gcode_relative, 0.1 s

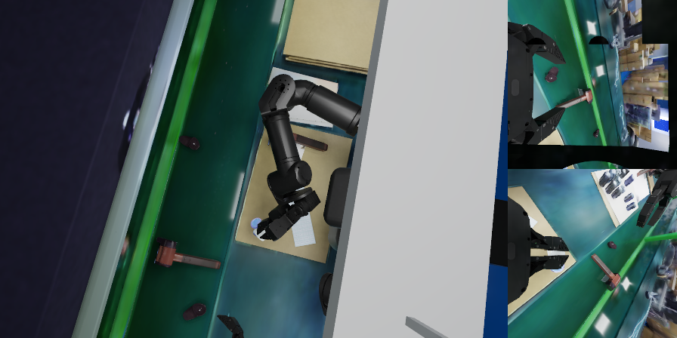R 260 125 182, 36 47 -81, 79 -61 0, 10. L 374 454 242, 75 -31 -59, -37 -93 1, 108. Camera 297 104 1308, 4 -17 -98, -98 -22 0

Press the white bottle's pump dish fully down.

T1 G91 G1 X0.6 Y-0.2 Z-3.2 A0.1 B-0.4 C0.0 S0.0
